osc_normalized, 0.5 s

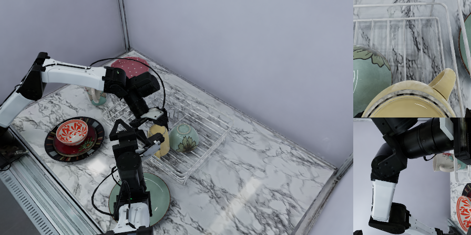R 238 -61 241, 49 87 2, 1 2 -100, 93. L 373 -55 105, 2 -65 -76, -100 -3 1, 92. Camera -30 -529 865, 50 46 -73, 68 -73 0

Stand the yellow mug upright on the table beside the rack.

[0.000, 0.000, 0.000, 0.000, 0.000, 0.000, -1.00, -0.001, 0.001, 0.002, -0.012, 0.003, 0.003, -0.99]
